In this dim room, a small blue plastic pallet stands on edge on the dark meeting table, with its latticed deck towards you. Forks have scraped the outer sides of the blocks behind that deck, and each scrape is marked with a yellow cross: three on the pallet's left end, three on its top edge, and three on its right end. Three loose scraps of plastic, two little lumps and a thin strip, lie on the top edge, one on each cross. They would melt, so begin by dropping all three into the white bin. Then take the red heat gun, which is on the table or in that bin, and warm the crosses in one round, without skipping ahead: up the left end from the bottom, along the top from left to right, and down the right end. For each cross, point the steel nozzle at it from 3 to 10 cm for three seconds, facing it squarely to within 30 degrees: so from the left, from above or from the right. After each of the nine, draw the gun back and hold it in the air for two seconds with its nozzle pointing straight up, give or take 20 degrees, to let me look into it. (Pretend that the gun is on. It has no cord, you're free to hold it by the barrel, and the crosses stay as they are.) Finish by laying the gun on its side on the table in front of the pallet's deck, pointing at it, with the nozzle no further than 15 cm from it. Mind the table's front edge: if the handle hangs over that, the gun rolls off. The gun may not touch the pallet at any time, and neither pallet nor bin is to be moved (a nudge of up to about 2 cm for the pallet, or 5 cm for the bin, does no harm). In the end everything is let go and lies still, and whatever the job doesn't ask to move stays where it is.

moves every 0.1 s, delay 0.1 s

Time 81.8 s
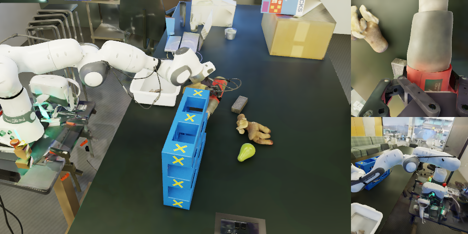C540 R551747581550586508423540550071e411666534

R499501498
hold
hold
hold
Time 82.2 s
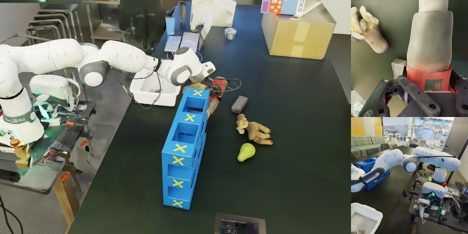C540 R551747581550586508424540551071e411666534

hold
hold
hold
hold
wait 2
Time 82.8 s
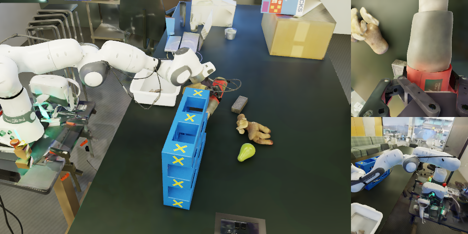C540 R551748580550586507424540551071e411666534

hold
R500498501
R500498501
R500498501
R500498501
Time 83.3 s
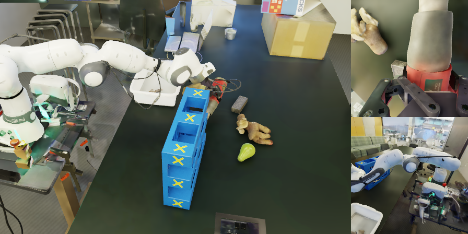C540 R551748580550587507424539551071e411666534

R500498501
hold
hold
hold
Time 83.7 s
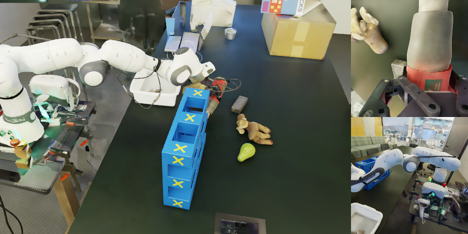C540 R551747581550586507424540551071e411665534

hold
hold
hold
hold
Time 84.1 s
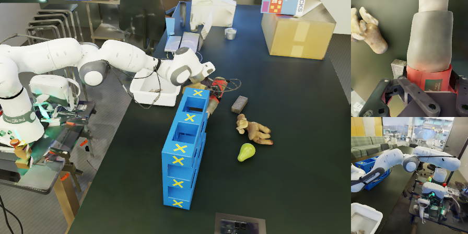C540 R551747581550586507424540551071e412665534

hold
hold
hold
hold
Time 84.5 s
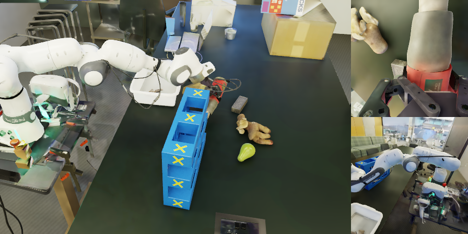C540 R551747581550586507424540551071e412665534

R502492501498497497490
R504485502495494495490
R506473503490489492490
R507464505487486490490
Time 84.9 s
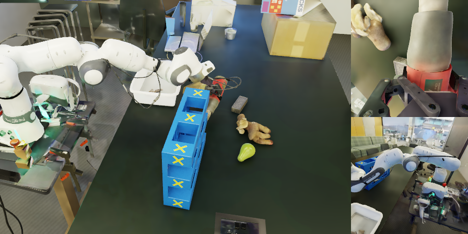C540 R552745581553585507424544547071e412663534

R507458506484484488490
R507457505483483488490
R506459504481482488490
R505460503481482489490
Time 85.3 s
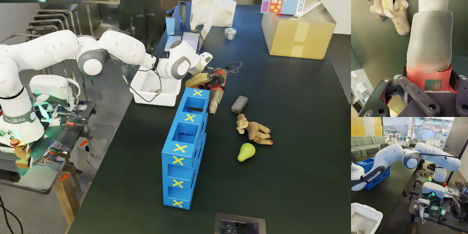C540 R556733583564577503426560530071e411655536

R505462503480483489490
R505462504479484489490
R505463505478484489490
R505463507478485489490
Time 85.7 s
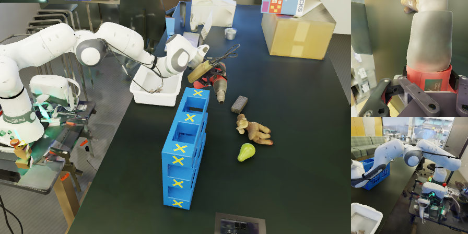C540 R559721583573569500432573506071e410648538

R505464508477485489490
R506465508477486489490
R506466509476486489490
R506467509476487489490
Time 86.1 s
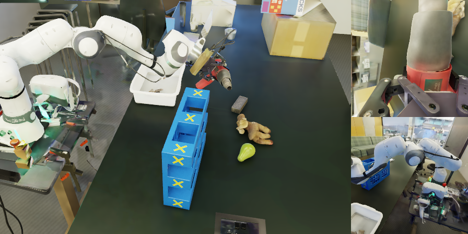C540 R561709584581559496442579482071e409644541

R506468510475488489490
R506468511474489489490
R506468512474489489490
R506468514474490489490
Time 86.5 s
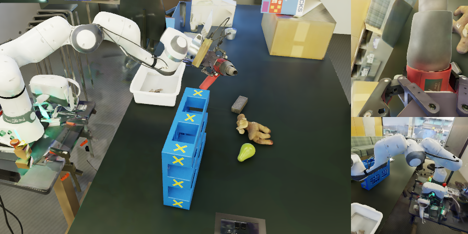C540 R563700584587548492453578458071e407642544

R506469515474490489490
R507470517473491488490
R507471518472491488490
R507473519472492488490
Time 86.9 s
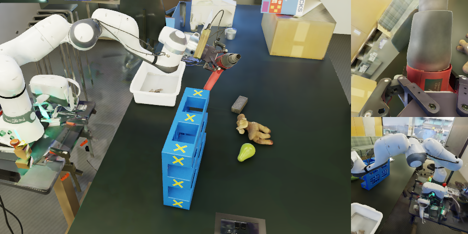C540 R565691584592537489464569437071e405640547

R507476520471493488490
R508479521470494487490
R508481522470496487490
R507483524469496486490
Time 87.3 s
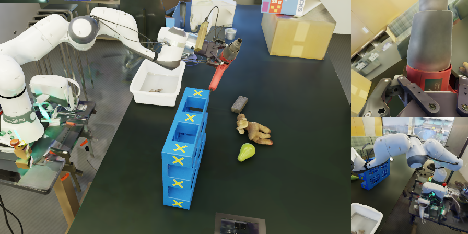C540 R566683583596526486474554420071e404640549

R506485525469497486490
R504486525469497486490
R503490525473498488490
R502493526476498490490
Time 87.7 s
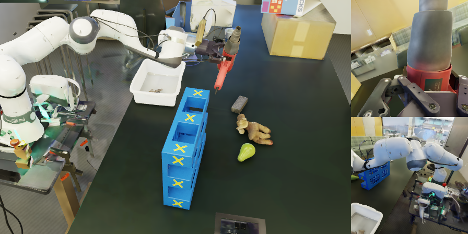C540 R568679583598513483479534408071e403644551

R501497525483498492490
R500499525488498493490
R499499524492498494490
R499499523493499495490
